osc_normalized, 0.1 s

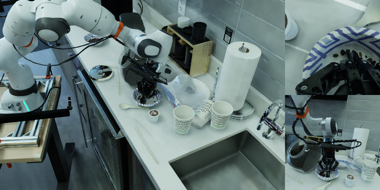R 578 -88 17, -29 -28 -91, -69 73 0, 7. Camera 506 -1091 921, 5 76 -65, 100 -6 0

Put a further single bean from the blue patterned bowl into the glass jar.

[-0.001, 0.000, 0.028, 0.000, 0.000, 0.000, 0.99]
